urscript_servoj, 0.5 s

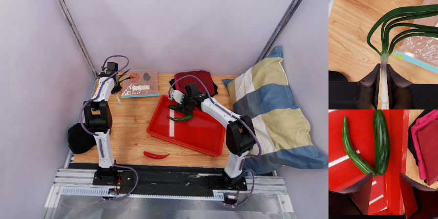R joints 29 107 84 -34 -4 -45, 410 -94 113, 44 32 -84, 88 -32 34, 51. L joints 3 124 110 -47 -15 -22, 508 364 112, 45 29 -84, 49 -87 -4, 12. Camera -166 32 995, 53 1 -85, 3 -100 1
servoj([0.5021, 1.8691, 1.4612, -0.5891, -0.0709, -0.7821]) # right
rq_move(109) # right
servoj([0.0531, 2.1641, 1.9264, -0.8222, -0.2628, -0.3763]) # left
rq_move(222) # left

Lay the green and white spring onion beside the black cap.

servoj([0.5041, 1.8719, 1.4621, -0.5710, -0.0700, -0.7702]) # right
rq_move(107) # right
servoj([0.1703, 2.3357, 2.2697, -0.9373, -0.2252, -0.3409]) # left
rq_move(255) # left
